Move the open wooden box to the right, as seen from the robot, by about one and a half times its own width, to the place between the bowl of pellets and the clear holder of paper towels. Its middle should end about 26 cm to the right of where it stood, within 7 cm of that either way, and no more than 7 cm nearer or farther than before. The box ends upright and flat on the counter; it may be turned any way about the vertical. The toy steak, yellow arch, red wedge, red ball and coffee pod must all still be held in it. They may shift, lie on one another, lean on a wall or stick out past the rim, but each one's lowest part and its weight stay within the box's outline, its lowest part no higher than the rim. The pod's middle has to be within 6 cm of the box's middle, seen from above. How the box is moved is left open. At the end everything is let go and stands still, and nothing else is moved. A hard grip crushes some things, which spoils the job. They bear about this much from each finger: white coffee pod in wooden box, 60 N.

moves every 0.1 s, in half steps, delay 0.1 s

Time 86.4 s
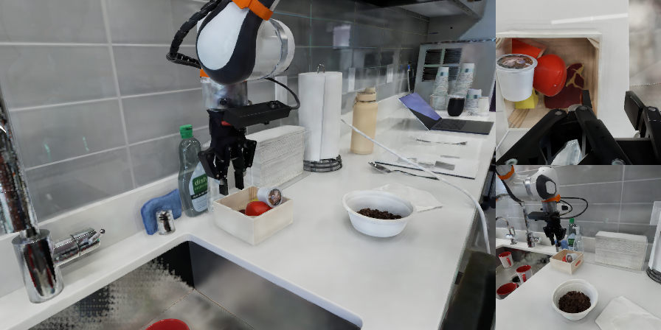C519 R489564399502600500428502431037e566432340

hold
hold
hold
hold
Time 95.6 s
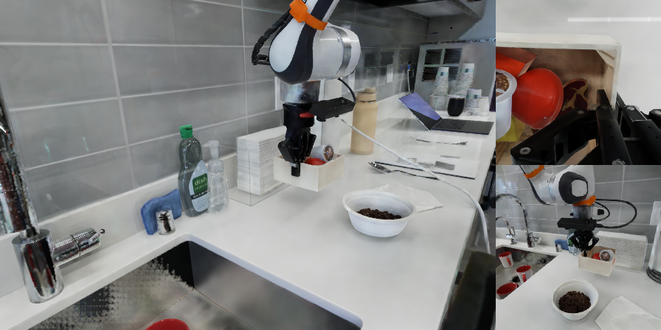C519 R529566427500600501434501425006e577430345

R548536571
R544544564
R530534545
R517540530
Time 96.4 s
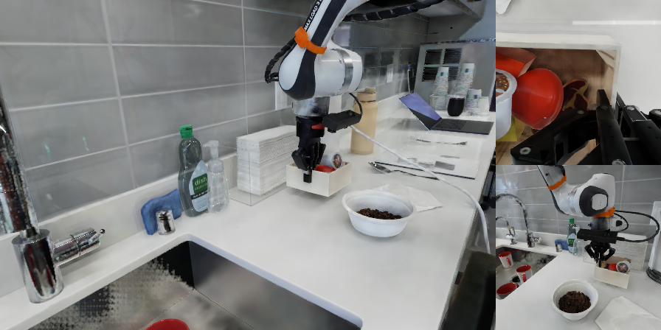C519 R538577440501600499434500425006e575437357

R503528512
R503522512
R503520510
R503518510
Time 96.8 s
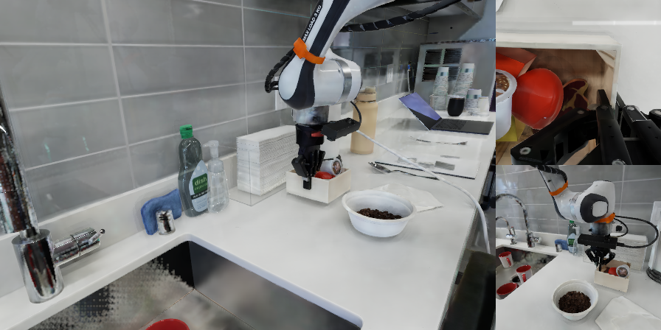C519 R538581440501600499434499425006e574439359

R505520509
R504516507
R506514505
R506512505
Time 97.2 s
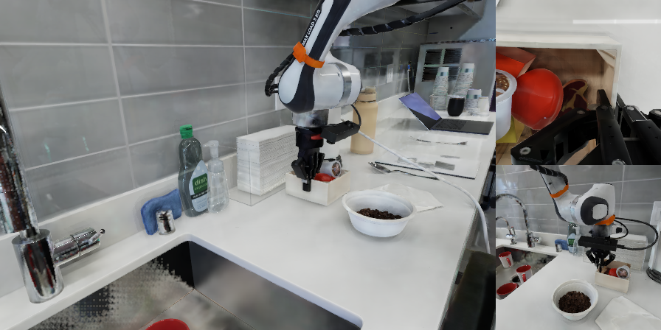C519 R538583441500600499434500425005e574440360

R505510503
R506510505
R505510503
R505510503
R504508501
R504506499
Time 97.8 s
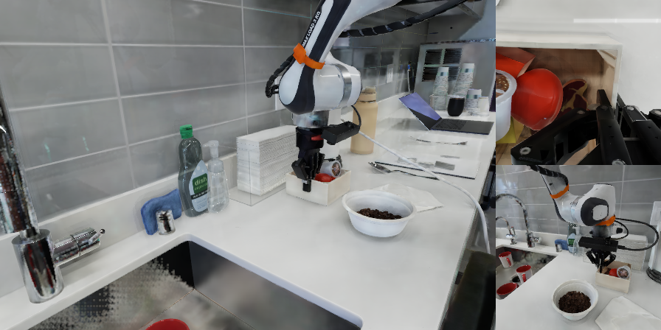C519 R538583441500600500434500425005e574440361

R504506499
R503506497
R501506498
R501506498500500500527
R501506498500500500527
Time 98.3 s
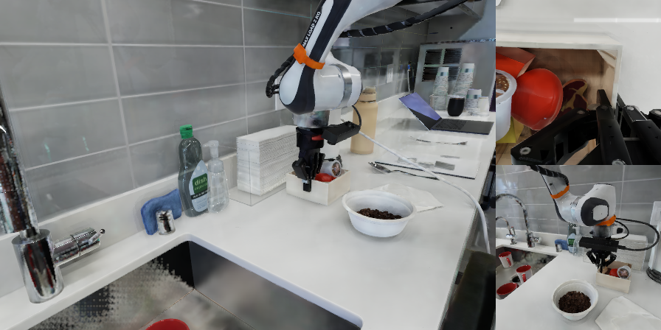C519 R538583441500600500434500425007e574440361

R501506498500500500525
R499500496500500500516
R495492497500500500507
R496488499
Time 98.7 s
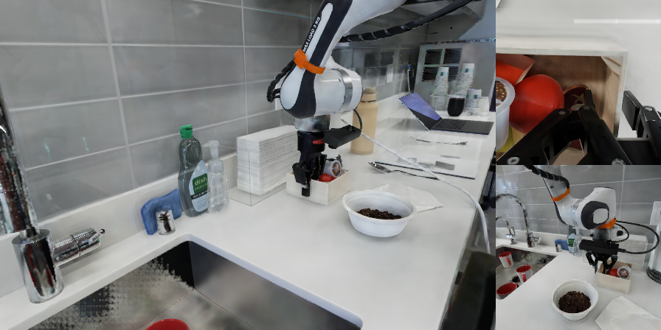C519 R539586441500600500434500425032e573441362

R496488499
R498488499
R499488498
R501490498
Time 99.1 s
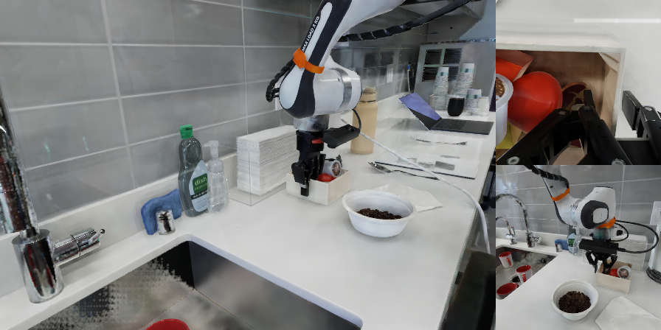C519 R538585441500600500435500424032e573441362

R503494495
R503498495
R504474493
R504448493
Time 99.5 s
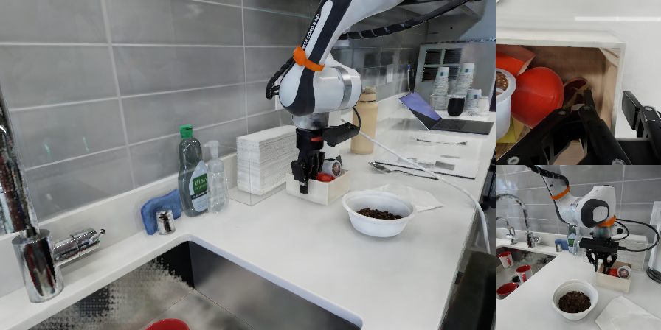C519 R538584442500600501435501424032e574440361

R505404490498500499523
R507370489498500499523
R512358484500500500540
R519360480500500500540
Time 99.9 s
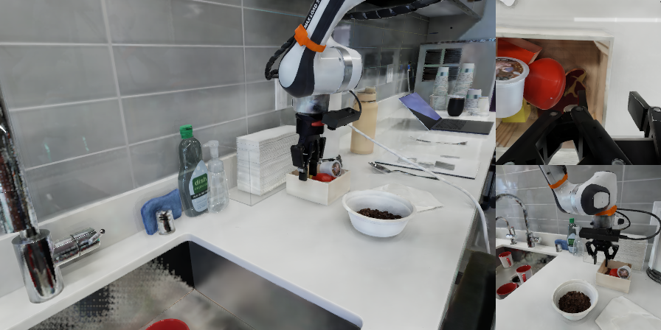C519 R538571442500600500435500424048e576436355

R518408478499500498534
R517454480498500499525
R514490485498500499517
R512508490498500499508
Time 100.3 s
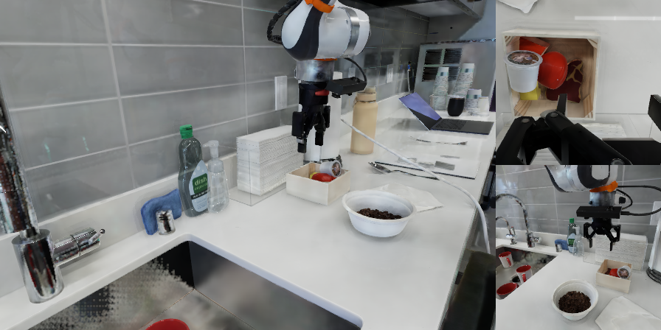C519 R539556440499600501434501425083e580430345

R509512495
R506508498
R504506501
R503504503
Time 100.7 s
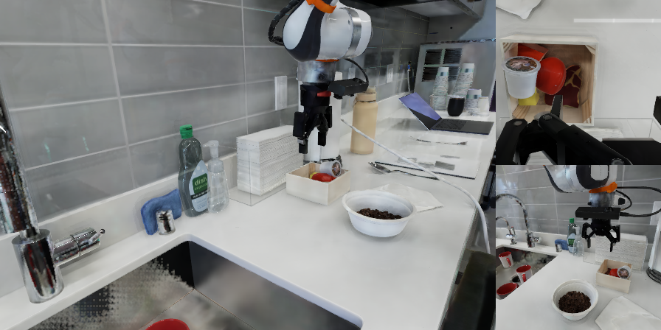C519 R540557439500600500434500425087e581430345

R503502503
R501502504
R501502504
hold
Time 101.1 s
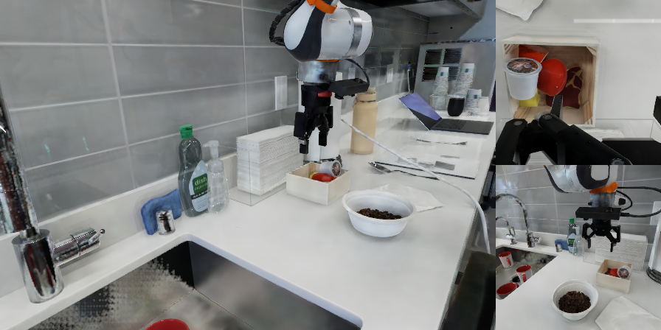C519 R541557439500600500434500425087e581430345

R499502502
R497502503
R497502503
R497502503
R497500503
R497500503
R497498503
R497498503
R499500502
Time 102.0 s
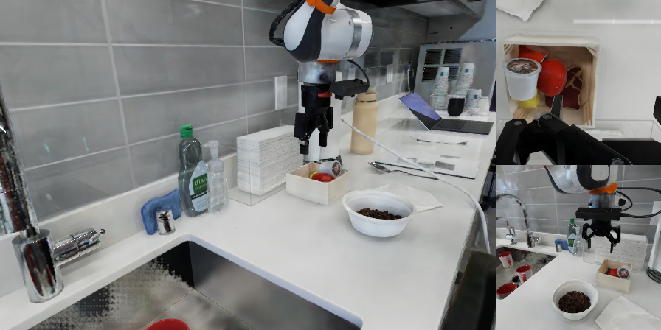C519 R540557439500600500434500425087e581430345

hold
hold
hold
hold
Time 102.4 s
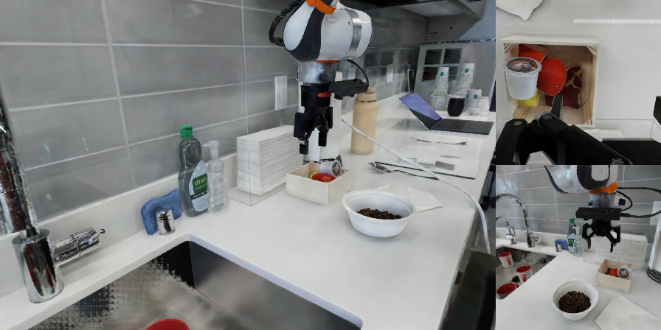C519 R540557439500600500434500425087e581430345

hold
hold
hold
hold
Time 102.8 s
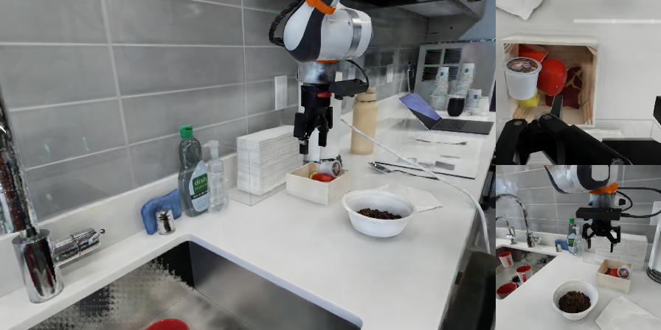C519 R540557439500600500434500425087e581430345

hold
hold
hold
hold
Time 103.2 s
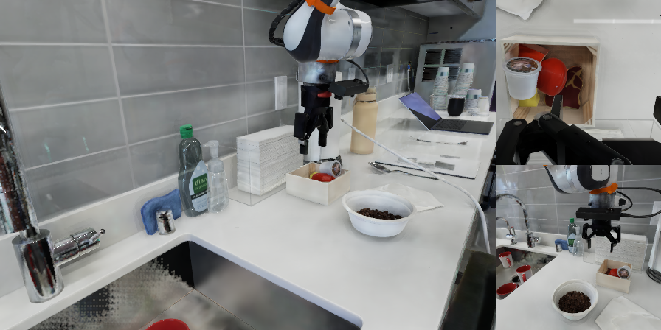C519 R540557439500600500434500425087e581430345

done
